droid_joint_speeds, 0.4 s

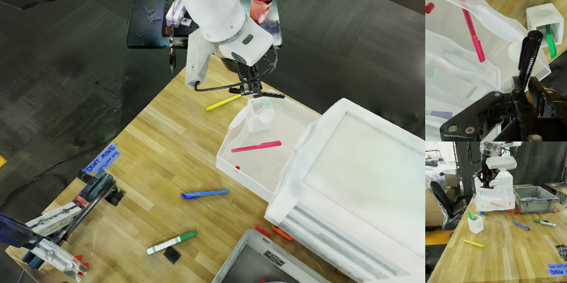R joints -36 16 44 -114 16 128 -92, 600 141 293, 1 39 -92, -100 3 0, 10. Camera 1053 33 906, -46 1 -89, 0 100 1

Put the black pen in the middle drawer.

[0.28, 0.34, -0.04, 0.38, -0.32, -0.13, 0.04, 1.00]
